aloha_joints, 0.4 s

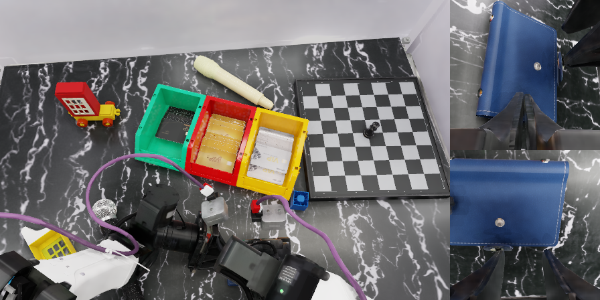R joints 57 89 54 -44 16 57, 169 -83 47, 32 -1 -95, -2 -100 0, 33. L joints -35 111 42 29 61 0, 210 -21 32, -19 -93 -31, -83 -2 55, 0. Camera 133 -8 753, 40 -2 -91, -7 -100 -1
[-0.615, 1.935, 0.730, 0.514, 1.058, 0.001, 0.00, 0.990, 1.562, 0.944, -0.774, 0.274, 0.988, 0.37]

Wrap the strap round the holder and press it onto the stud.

[-0.621, 1.945, 0.724, 0.497, 1.025, 0.006, 0.00, 0.974, 1.607, 0.922, -0.678, 0.337, 0.981, 0.38]
